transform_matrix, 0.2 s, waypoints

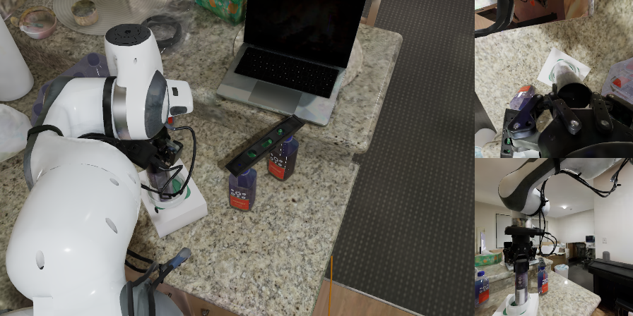R 459 191 236, -1 2 -100, 26 96 1, 50. Camera -10 -130 1034, 54 16 -83, 29 -96 0
matrix: -0.964 0.265 -0.011 0.459 0.265 0.964 0.017 0.191 0.015 0.013 -1.000 0.236; gripper: 0.050

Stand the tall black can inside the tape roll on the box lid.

matrix: -0.958 0.286 -0.001 0.475 0.286 0.958 -0.003 0.200 0.000 -0.003 -1.000 0.249; gripper: 0.011
